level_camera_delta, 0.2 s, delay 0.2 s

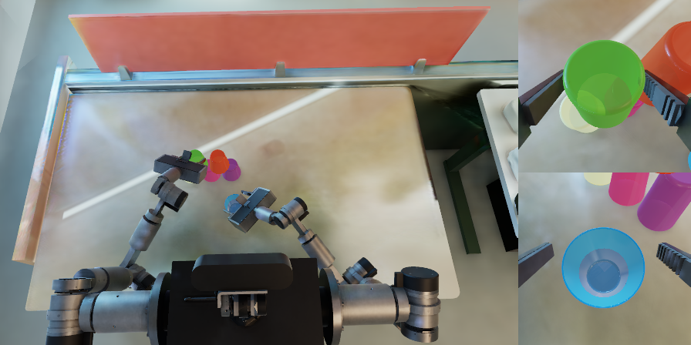R -77 1263 407, -50 75 44, 66 0 75, 92. L -227 1205 560, 19 74 64, 96 -1 -28, 62. Camera 1367, 1 92 38, 100 -1 0

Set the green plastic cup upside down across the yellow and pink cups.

R499522501500500500476 L500506500501500500512
